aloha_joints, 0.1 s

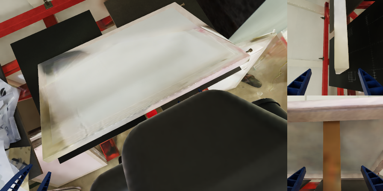R joints 33 -27 45 -83 154 93 63, 151 -198 109, 87 5 50, 5 -100 0, 85. L joints 84 45 62 -130 -17 -66 79, 159 316 261, 64 -67 -37, -50 1 -87, 71. Camera 132 8 767, 16 -8 -98, -47 -89 0
[1.462, 0.784, 1.076, -2.264, -0.294, -1.153, 1.386, 0.70, 0.573, -0.471, 0.790, -1.452, 2.693, 1.629, 1.101, 0.83]

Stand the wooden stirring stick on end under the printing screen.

[1.459, 0.791, 1.081, -2.246, -0.287, -1.164, 1.385, 0.71, 0.582, -0.474, 0.790, -1.459, 2.696, 1.629, 1.099, 0.83]
